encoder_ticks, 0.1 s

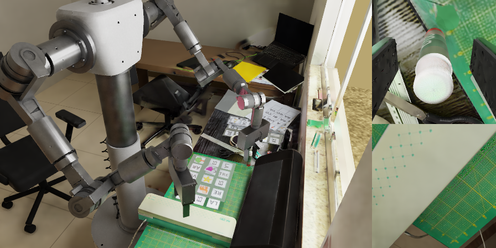R joints 133 -81 -114 -88 27 123 -13, 414 -254 139, 1 0 -100, 65 -76 0, 94. L joints -130 -97 146 -52 -29 84 -18, 578 189 62, -1 1 -100, -48 -88 0, 48. Torso joints 343. Base. Camera 691 -886 957, -31 76 -56, 92 38 0
3561,1131,755,1043,2359,3449,1905,94,564,946,3708,1457,1715,3000,1847,48,343,0,0,2048

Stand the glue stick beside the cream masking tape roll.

3561,1131,755,1043,2359,3449,1905,94,564,946,3708,1457,1715,3000,1847,14,343,0,0,2048
